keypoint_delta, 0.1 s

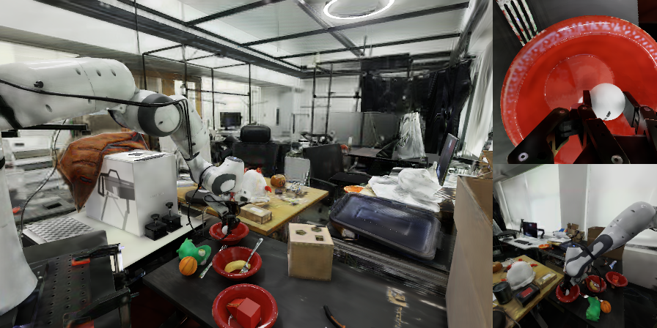R -85 519 988, -13 98 16, -64 -20 74, 39. Camera 564, 0 21 98, 100 -1 0

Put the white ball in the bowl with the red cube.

R471439451502502491497502498
